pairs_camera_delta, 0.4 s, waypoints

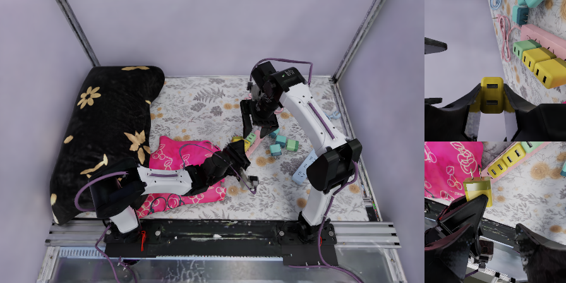R 138 -27 865, -27 41 87, 95 -2 30, 59. L 104 16 914, 74 -38 55, -20 66 72, 26. Camera 952, -2 -51 -86

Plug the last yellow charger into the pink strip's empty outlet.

R: position x=+42 y=-44 z=+141 rotation rx=+7.9 ry=+10.1 rz=-4.7 grip=-59 | L: position x=-10 y=+22 z=-1 rotation rx=-30.3 ry=+10.0 rz=-24.1 grip=-26
